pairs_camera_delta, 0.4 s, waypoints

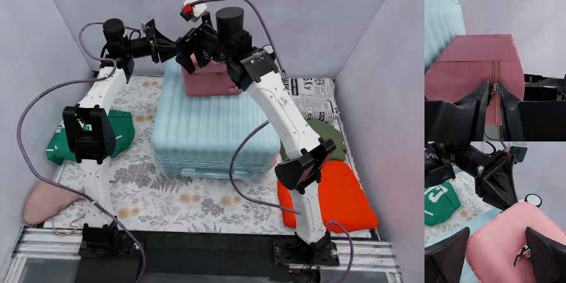R -73 -259 678, -76 -42 50, 60 -75 28, 74. L -107 -297 764, 96 -24 14, 0 -50 -86, 15. Camera 847, 1 -51 -86

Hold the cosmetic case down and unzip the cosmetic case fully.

R: position x=-6 y=-2 z=-19 rotation rx=+0.6 ry=-2.2 rz=-1.3 grip=-41 | L: position x=-5 y=+11 z=-7 rotation rx=-0.2 ry=-0.4 rz=-0.4 grip=-15
